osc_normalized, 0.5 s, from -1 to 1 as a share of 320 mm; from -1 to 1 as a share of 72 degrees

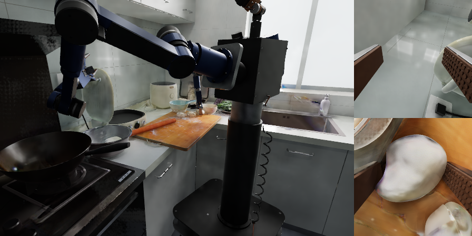R 454 -295 30, -9 -11 -99, -75 66 0, 69. L 505 480 438, 63 -70 33, 7 -37 -93, 69. Camera -453 883 490, 66 -68 -32, -71 -70 0

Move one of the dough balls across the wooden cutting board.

[-0.002, -0.001, 0.000, 0.000, 0.000, 0.007, -0.61, 0.000, 0.000, 0.000, 0.000, 0.000, 0.000, -0.87]
